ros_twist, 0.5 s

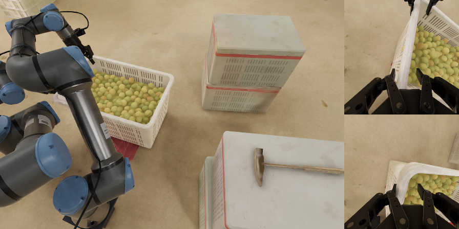R 525 310 282, 5 -41 -91, 45 -80 39, 56. L 303 260 286, 52 -12 -84, 45 -80 39, 56. Camera 42 -585 1073, 48 32 -82, 56 -83 0

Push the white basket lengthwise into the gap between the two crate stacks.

right_twist: {linear: {x: 0.001, y: -0.001, z: -0.004}, angular: {x: -0.01, y: -0.01, z: 0.00}}
right_gripper: {position: 0.056}
left_twist: {linear: {x: 0.003, y: -0.004, z: 0.000}, angular: {x: 0.00, y: 0.00, z: 0.00}}
left_gripper: {position: 0.056}
